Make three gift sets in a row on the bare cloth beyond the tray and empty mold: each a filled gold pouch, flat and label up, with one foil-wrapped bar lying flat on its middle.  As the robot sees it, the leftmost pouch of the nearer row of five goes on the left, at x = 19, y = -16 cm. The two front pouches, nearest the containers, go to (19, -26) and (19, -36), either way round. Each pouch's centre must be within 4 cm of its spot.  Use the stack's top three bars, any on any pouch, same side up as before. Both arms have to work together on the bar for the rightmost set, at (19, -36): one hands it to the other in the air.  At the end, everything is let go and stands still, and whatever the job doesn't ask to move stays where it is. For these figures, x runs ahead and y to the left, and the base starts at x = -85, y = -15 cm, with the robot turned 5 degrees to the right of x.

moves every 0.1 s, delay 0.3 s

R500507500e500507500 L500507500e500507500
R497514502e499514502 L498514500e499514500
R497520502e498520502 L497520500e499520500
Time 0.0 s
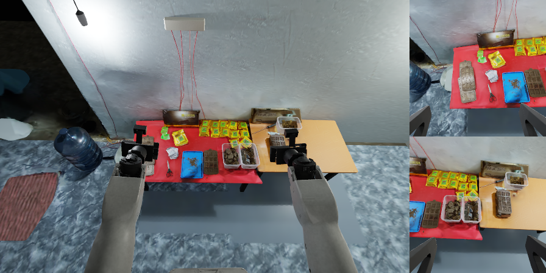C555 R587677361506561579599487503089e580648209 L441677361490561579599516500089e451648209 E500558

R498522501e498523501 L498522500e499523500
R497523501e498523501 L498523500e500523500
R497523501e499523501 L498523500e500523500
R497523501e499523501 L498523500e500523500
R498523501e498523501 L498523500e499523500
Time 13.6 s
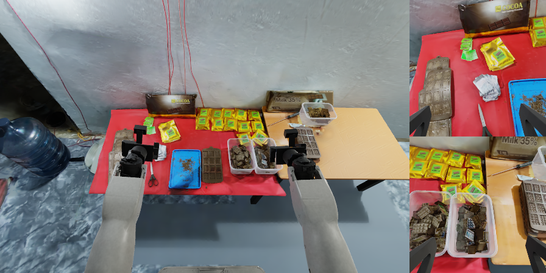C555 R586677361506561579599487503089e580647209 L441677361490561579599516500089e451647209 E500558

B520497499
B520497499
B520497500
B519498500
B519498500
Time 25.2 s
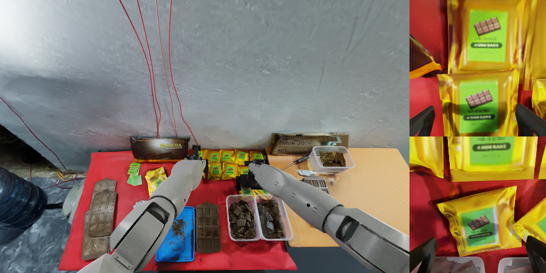C555 R560741338499600500600501503089e605631256 L494746368499593536600501499082e470633262 E500558

R502501500 L502503501501501499461
R504497509 L501503500500501499461
R503500503 L500503499500500500475
R498504495 L499503499500500500487
R497505495 L500503499500500500487
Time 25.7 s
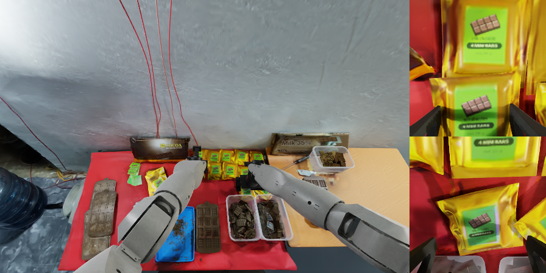C555 R560741338499600500600501503089e607628259 L495749368500593536600501498062e474630266 E500558

R499504497 L500502499500500500487
R499502499 L500502499
R500502499 L500503499
R500504499500499500494 L500498500
R500505500500498500494 L500493500
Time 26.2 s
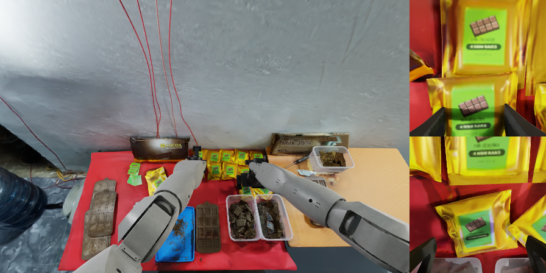C555 R561741339500600501600500503089e607628260 L495749369500593536600500498056e474630266 E500558

R501509500500498499495 L499485497
R502511502e496497512 L494481494
R499512503e494496513 L482489477500498500490
R498511506 L475499460
R500510509 L469508437499496500490e455528435
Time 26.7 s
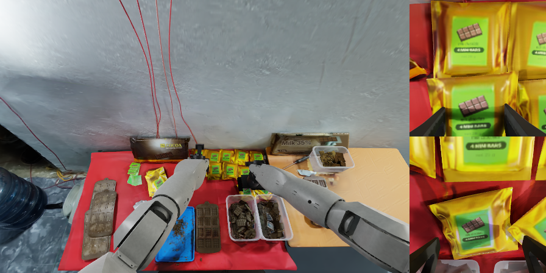C555 R562744337500600500600500504082e607628261 L499744369501593537600500497056e470633260 E500558

R499511505 L464512424498496501490e454526425
R499510501 L464515426498496501490e460519430
R498507500 L467517431499496501490e467514436
R499503501500499500461e500497508 L476519451e478508458
R500501502500499500461e503495509 L485520471e490504480
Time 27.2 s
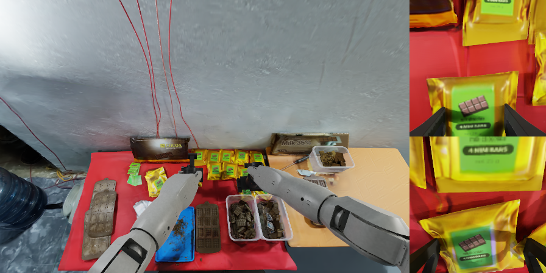C555 R561749338500600500600500504082e603627264 L490742350500593537600499502056e455643239 E500558

R502499504500500500475 L493515491
R503499505500500500485 L498506503
R503501501500500500485 L501502505
R502502500500500499485 L501502502
R500497499 L501502501500500499519
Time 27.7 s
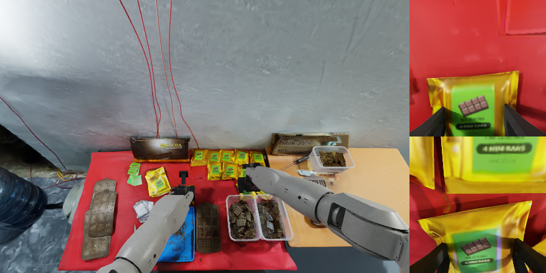C555 R560750338499600500600501505058e602626266 L481749334497593535600501505056e448645224 E500558

R499492500e511494505 L501502501500500499519
R496485500e517491504 L501501501500500500516
R497478504
R478482508 L501496501
R460491506501502501490 L501491501
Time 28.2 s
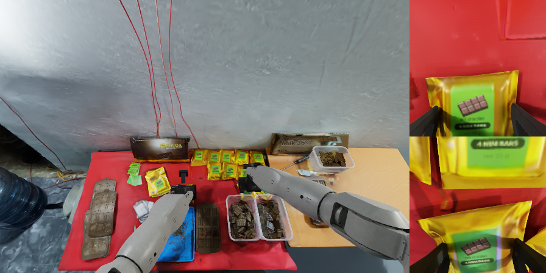C555 R560749337500600499600500505058e603625267 L481750334498593536600500505072e448645225 E500558

R435499501 L498478499
R416501499500502503490 L494469497499499500500
R411501499500502503490 L475477489496493498500
R413502499500502502490 L456488483493488496500
R425507499500502501490 L437500474489483496505
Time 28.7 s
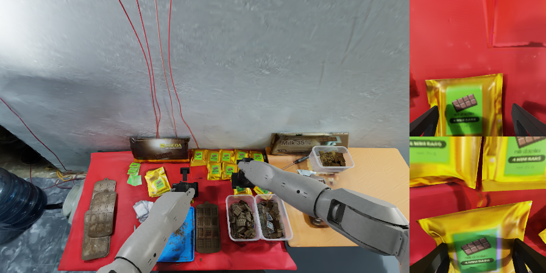C555 R547742340502600501600498502058e599625269 L483743336499593536600499505074e448645223 E500558

R431511500 L429505469487481495505e479499480
R452514501500502500490e441501504 L429506469486480494500e479499484
R468516500e450499502 L429504471486481494500
R485513500 L431502474488481495500
R495509502 L439503474489482495500
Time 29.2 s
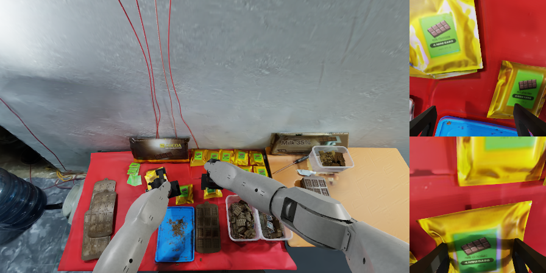C555 R515744338500600500600500499058e574628271 L463737328500597524595493529078e442646215 E500558

R503506504 L461506481492489496500e481497499
R502503504 L479510486494494498500e476495502
R499500503500500500517 L492508494
R498500502500499500517 L486504501
R498500502500499501514 L495502502e488498503
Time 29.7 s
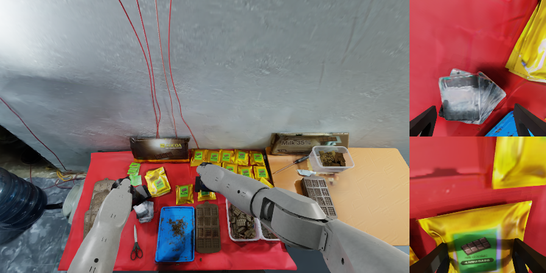C555 R508750337500600500600500498058e560628271 L433738315507600504581492559078e436644211 E500558

R498500502 L497502501e488498502
L494501500
L492500501
L495500501
L497501500
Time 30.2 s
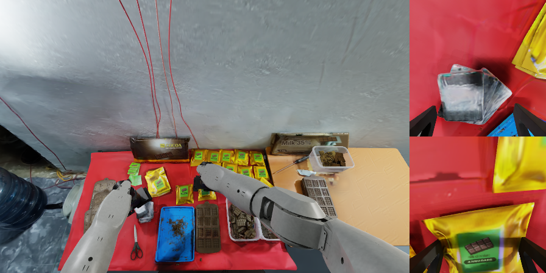C555 R508750338500600500600500498073e559628271 L432740314507600502580493559078e430643212 E500558

L497501500
L498501500
hold
hold
L500502500
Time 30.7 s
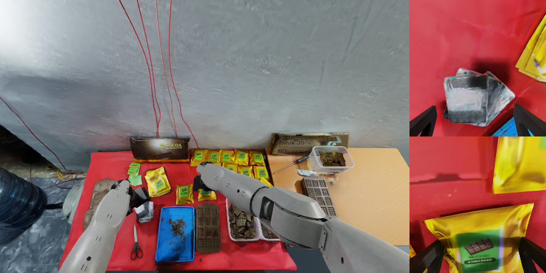C555 R508750338500600500600500498073e560628271 L431740314507600502580493560078e430642212 E500558

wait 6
R500497500
R500492500
R504479500 Le484496502
R508470500 Le479494503
R528476500499495500506 L494500500
R546487500497490499506 L492500502
R570498501495486498508 L502507497
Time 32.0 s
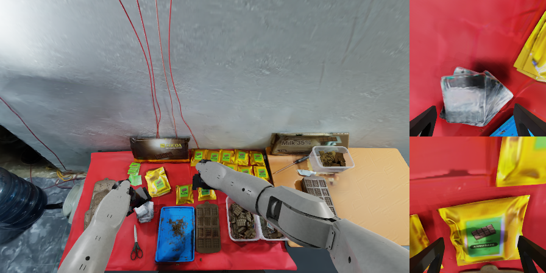C555 R506745338500600500600500499073e564628272 L432740314507600503580493560078e428642212 E500558

R582502504496484498505 L505513493500501499500e480493504
R585501507496483498506 L503516494e479492507
R585499509496483499500e550474515 L494515496
R581497509496483499500e544471516 L485510502
R580495511496483498500 L495508502
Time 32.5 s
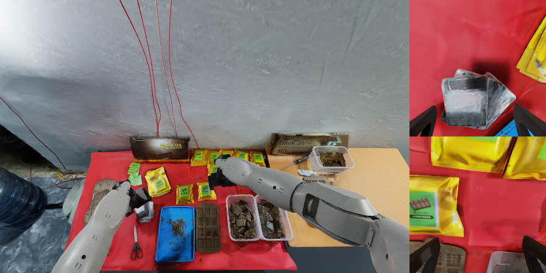C555 R530739338499600493598502521083e590624274 L433742313508600503581492559078e423640213 E500558

R577495512497484499500 L501506499e488496507
R575495512497484499500 L502505498e486495506
R559501510498488498500 L499503499
R545505511500492498500e505503496 L491500502
R518509508500496500500e495515490 L495501500
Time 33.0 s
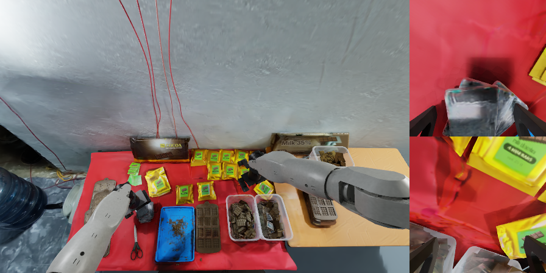C555 R566739338502599484586506551086e608612281 L431746312507600503581493559078e420638216 E500558

R501517496 L499503498e488495504
R498519486 L500503498e487495505
R496512490 L496501501
R498504498e499509493 L494499503
R499501502e500507494
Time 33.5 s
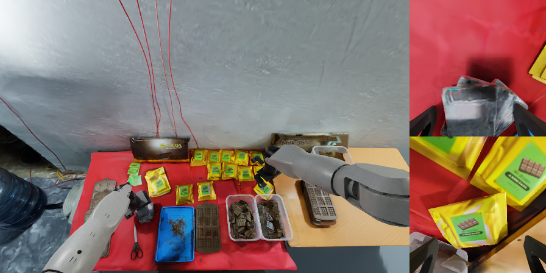C555 R583740344506598483581505559086e610610281 L431746312507600502581493559078e416637217 E500558

R500504498 L504504497
R503506494 L504503498
R500503499 L501502499
hold
hold
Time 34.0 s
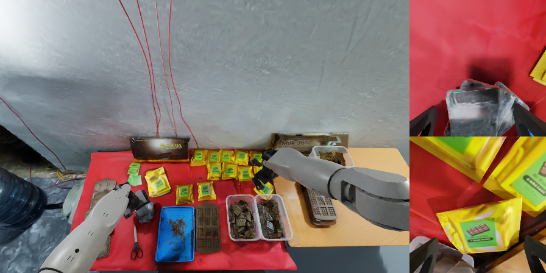C555 R581742343506598483580505560086e608613279 L430746313506600503580493559078e415636218 E500558

hold
R500502499
hold
hold
hold
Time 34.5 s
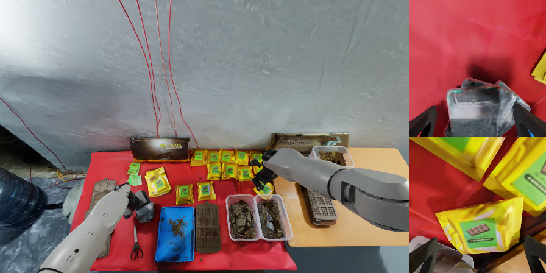C555 R581742342506598484580506560086e608613279 L430746312506600503580493559078e414636218 E500558

R501502499500501500500 L500501500500501500460
R502503497500502500500 L500502500500501500460
R502506496 L500502500500500500473
R503508496500502500500 L500501501500500500489
R500509497 L500502500500500500489e492497505
R499509499e493510495 L500502500500500500489e491496505
R497509501e491510496 L497501501
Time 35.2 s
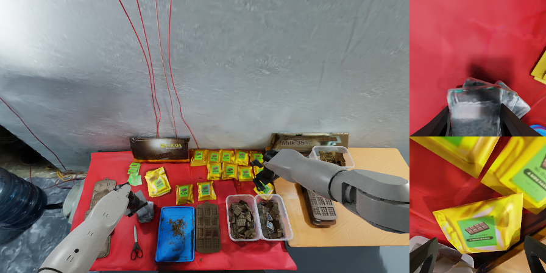C555 R582742342505598483581506558086e608614278 L430746312506600503580493559049e414636218 E500558

R496510499 L498501500
R496509497 L502499497
R497506499 L502495496
R498503501 L503487499499501500490e486494499
R499502502 L503481501500502500490e482491501
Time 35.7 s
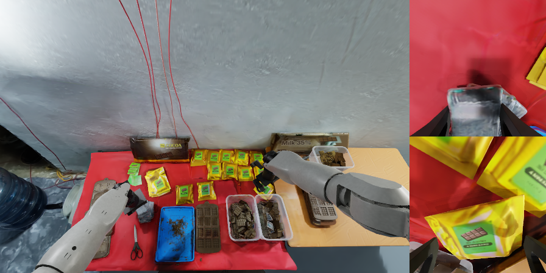C555 R583745341505598483582505557086e606616277 L429745314506600504580493559049e412634219 E500558

R499502501 L517485511501507500490
R499502502 L533492520501511501490
R498502501 L555498527500517500490
R499502501 L576499531501520498490
L580498535501521497490
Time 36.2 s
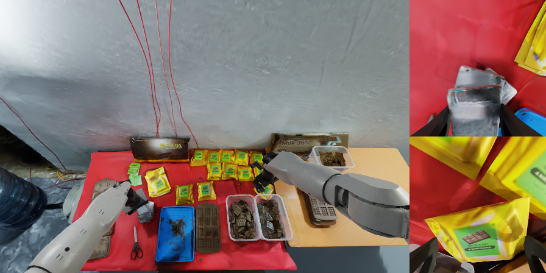C555 R582746341505598483582506557086e605617277 L433740314506600502584494554049e409632220 E500558

L576496537501521498490e532502549
L568496535501519499490e530498551
L565495536502519500490
L545497530502514500490
L532498521501508499490
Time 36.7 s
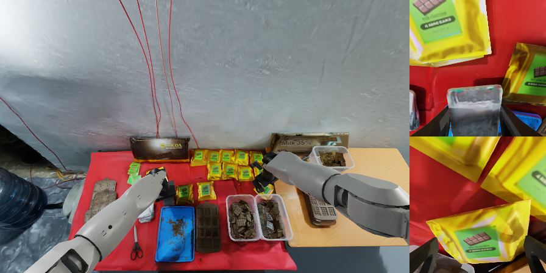C555 R582746341505598483582506557086e605617277 L465740325507600498597493522049e423636237 E500558

L515501508500503499490e502493519
L499507500e493492514
L492504502
L489500507
L495499506
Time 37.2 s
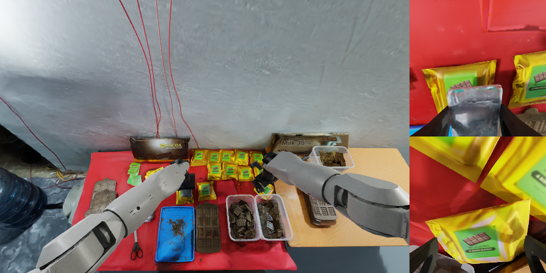C555 R582746341505598483582506557086e605617277 L484740334508600498600492504049e432634251 E500558

L498501503
L499501501
hold
L498502500
L498502500
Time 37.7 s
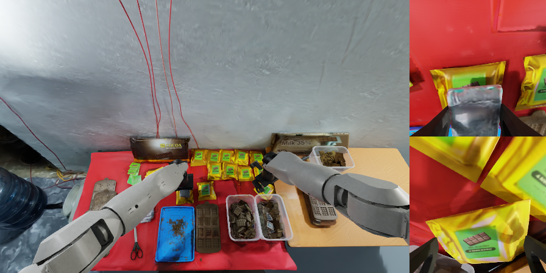C555 R582746341505598483582506557086e605617277 L482740335507600498600493505049e431632252 E500558

hold
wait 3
R499503500 L500505500
R499505500 L499509499
R499507500 L499514499
R499509499 L500517499e503498509
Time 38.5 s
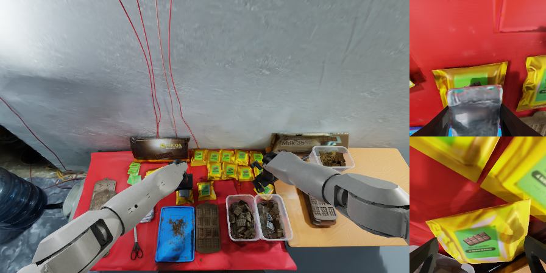C555 R582746341505598483582506557086e604617277 L481740335507600499600493505049e430632253 E500558

R499509498 L503515499e503497511
R499508498 L504508503
R499505498500500500460 L502502507
R500503499500500500460 L502502504
R500502499500500500470 L503503500500500500519
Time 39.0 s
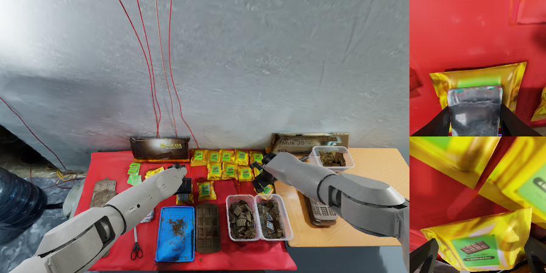C555 R582749341505598483582506557086e601618277 L480747333506600498600494505049e431631255 E500558

R500502499500500500483e500506495 L504503499500500500519e499499504
R500502499500500500483e500506495 L503502499500500500515e499499503
R500504496499500500483 L501501501
R501504496
L502503497
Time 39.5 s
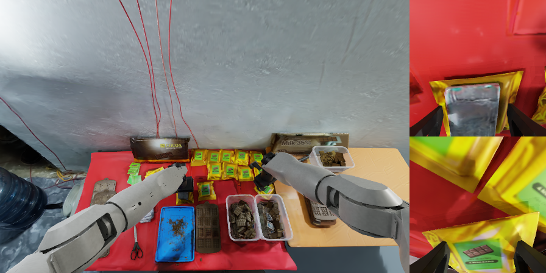C555 R582749342505599484582505558060e600619277 L480747334506600498600494505065e432631257 E500558

L500503497
R500497499 L500497499
R500493499 L500492500
R502485500 L498482499
R504477504 L492475498
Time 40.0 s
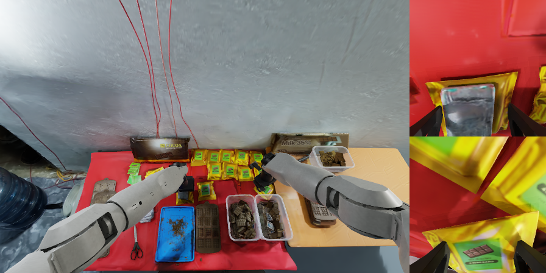C555 R581749342505599484581506558060e601619276 L481746335507600499600494505066e431630257 E500558

R494483505501505500490 L473482491497496499507e465490495
R486491506501508499490 L455493486495493499507e461488494
R459494512502516499490 L432501481493491501509
R434493515502523500490 L421502480492489502506
R414494514502529501490e458515506 L420503475491489500507
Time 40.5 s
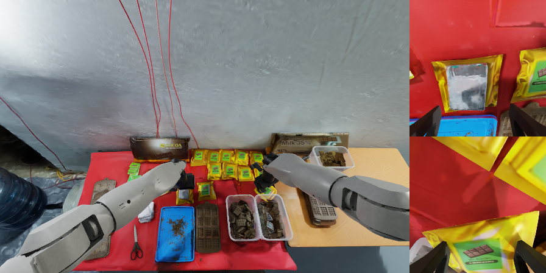C555 R581745338504598481584506553060e608616275 L480737332510599496599490508070e423628255 E500558

R405497510501533501490e449524498 L422505472491489500505
R402502506500535502490e440527494 L430504474492490500500e465483488
R407512496498534501490e432528491 L439504477493491500500e471484492
R429519492497524501490e437521493 L458507488496494500500
R451521493498515501490e445513496 L475509499498496500500
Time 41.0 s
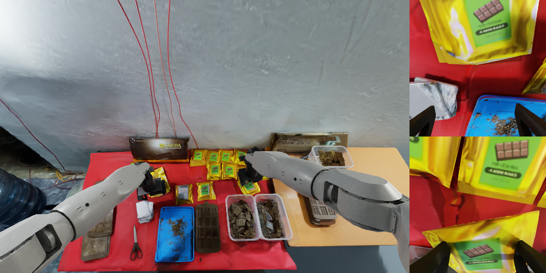C555 R556741344499599485598504519060e597617279 L446737321513598484596492527081e405622247 E500558

R477516499500507500490 L494510500
R494511504 L507509499
R505506506 L509506500
R506503506 L504503501e499497507
R505501505501500498515 Le497496506
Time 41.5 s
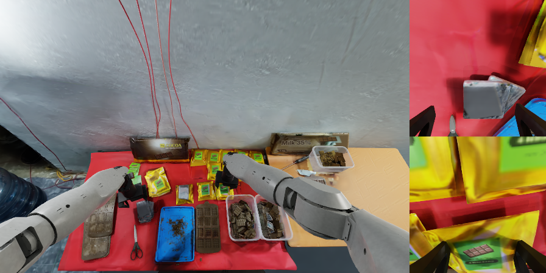C555 R531749340491598482599507490060e574624276 L429740316513597479593495536081e399618246 E500558

R503501505501500499515 L499499504
R503501505501500499513 L497499506
R502500505 L497500502
R501500503 L499502499
L499502499
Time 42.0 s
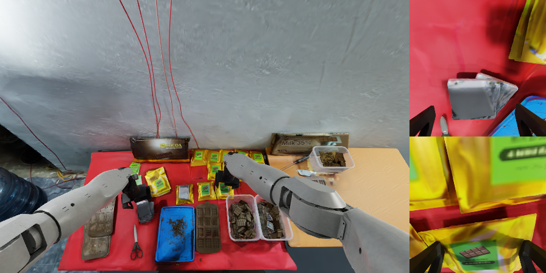C555 R533750341492598483599506490073e571624277 L432741316515597479594493534081e400618247 E500558

hold
R500497501
R500493501
R500478500
R503466500
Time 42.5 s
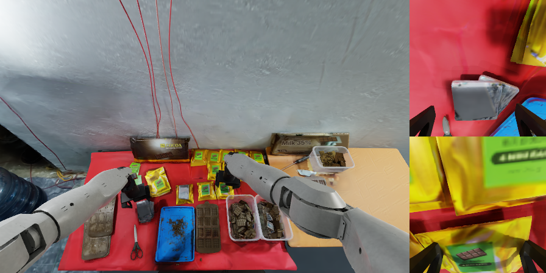C555 R533750341493598483599505490073e573624277 L431741316514597479594494535081e400618247 E500558

R504457501
R507457501
R505472500
R503485500 Le498497504
R500496499 Le497497504
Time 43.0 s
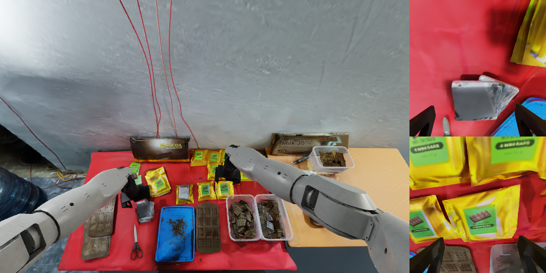C555 R532737342494598484599505490073e586623277 L431741316514597479594494535081e400618247 E500558

R499499499 L500500503
L500500504
L500502499
L500504497
L500503498
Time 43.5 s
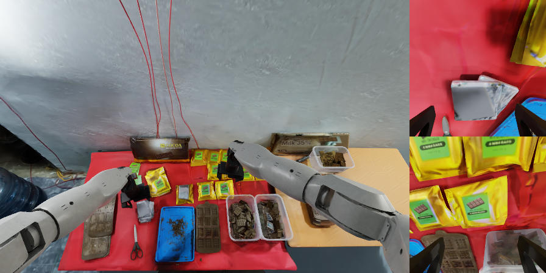C555 R534728342493599484599505490073e595621276 L431741316515597480593493535081e399617248 E500558

L501502499
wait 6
L502505501
L503509502
L504513502
L507516501
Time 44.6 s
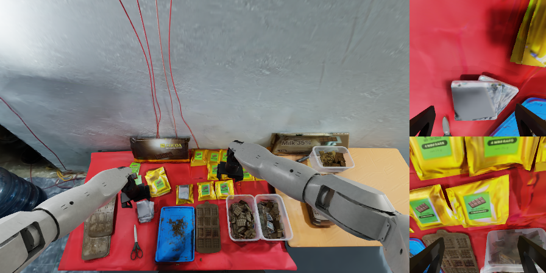C555 R533728342493598484599505490073e595621276 L431741316514597479594494535081e400617249 E500558

L510514500
L508511500
L504507500
L502504500
L502502500
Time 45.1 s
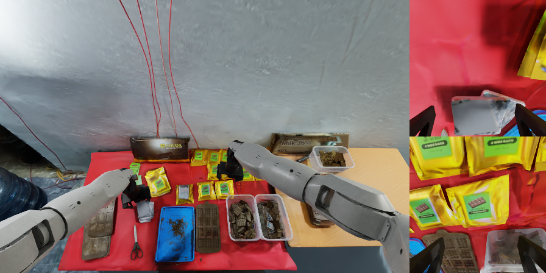C555 R533728342493598484599505490073e595621276 L431746317514597480593494536081e403619250 E500558

L503502500e499499503
L503502500
L502501502
L501501502
L501503499
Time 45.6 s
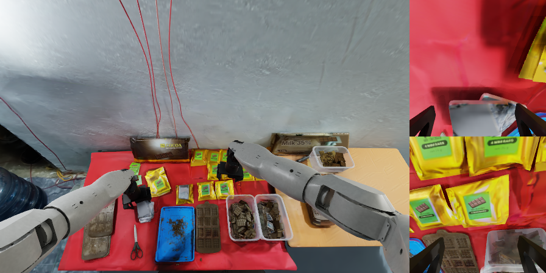C555 R533728342493598484599505490073e595621276 L431747316514597479594494535081e404619251 E500558

L501503498
L501502499
L502501500
hold
hold
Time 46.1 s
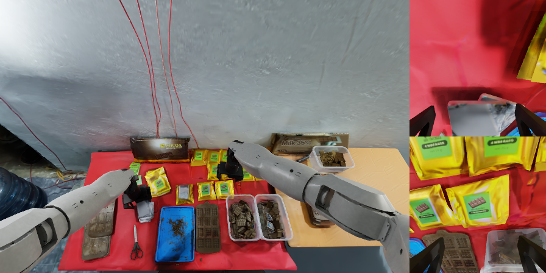C555 R533728342493598484599505490073e595621276 L431747316514597479593494535081e404619251 E500558

hold
L500502499
hold
L499502500
L499502500500500500464
L499502500500500500464
L500502500500500500478
L500502500500500500490
L500502500500500500490
L500501500500500500490
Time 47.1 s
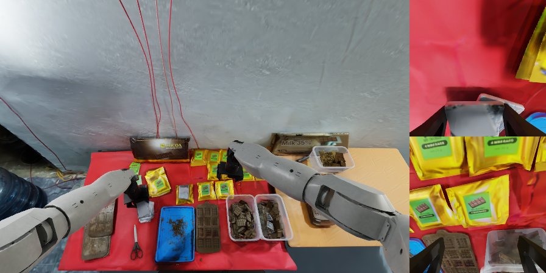C555 R533728342493598484599505490073e595621276 L432747317514597479594494535055e404619251 E500558

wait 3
R499501500
R496499499502507502500 L500498500
R493497498504514504500 L500494500
R490495493505524507505 L503476500501499500490
R492495489506530508505 L500462501501498500490
R490495485507533509505e520526452 L511454507505489497490
R489496484507533509500e511530445 L522456512507481496490
R484495483508537510500e503533440 L543472513510474492490
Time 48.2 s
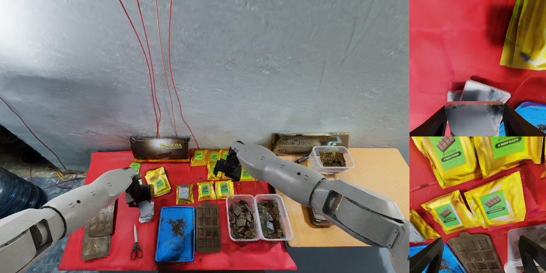C555 R529724344485599492595512472075e598622273 L435744316514597479594493535055e402618250 E500558

R479492481509540512500e498534434 L554489511511470492490e509526468
R479491481510543513505e490535429 L564502508511468490490e526541462
R480491481510546513505e480536424 L571507508511464489490e538550458
R477491484511547514505e465536422 L579508512513459488490e550555456
R474491485511548514500e451535420 L585507515514456486490e564559453
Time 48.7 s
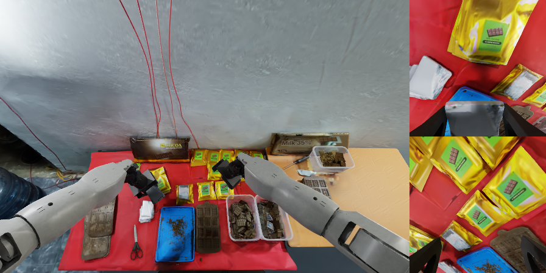C555 R524719341472595517564532430080e604633252 L448724328526596504573477564055e394615241 E500558

R472499488509541512500e443530432 L588506515515455485490e578560452
R472507490506534509500e439525445 L588506515515454485490e593559451
R474513491503522506500e446517463 L576505512513460487490e592550455
R476515494501510504500e459510481 L565504512511463489490e593543459
R484511495499502502500 L548504508508472492490e579533465
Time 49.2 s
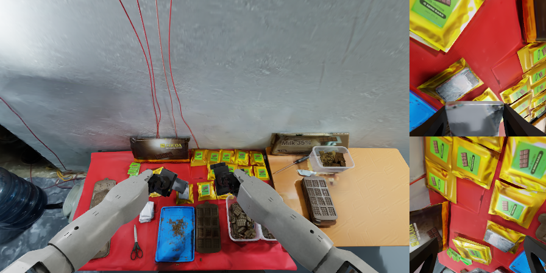C555 R517715340474586543518548414085e594643232 L473724337530589535532456584055e411632228 E500558

R497505501 L535505502505480494490e566525470
R506502505 L522506498502487496490e545517478
R503501504e496502498 L514507493500494497490e525509487
R501501502e496502498 L508506494
L499504498
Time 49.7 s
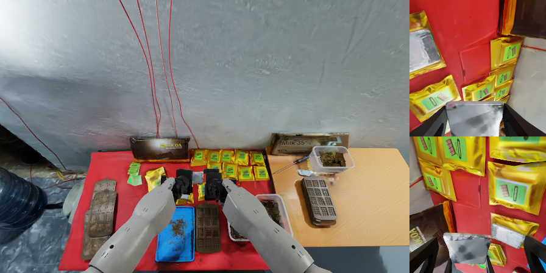C555 R509719337476585547503549413085e580646223 L489723343523580555499444583055e434643219 E500558

R497502498 L496501502
R499502499 L498501501
L498501501
R500502500 L498501501
R500502500
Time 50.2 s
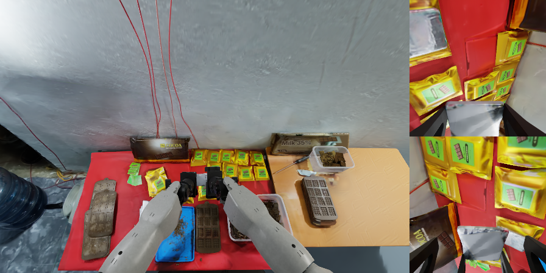C555 R510718339477584549503551414085e580646223 L493725341523580555495445583055e440645215 E500558

R500502499
R501502499
R501502500
hold
hold
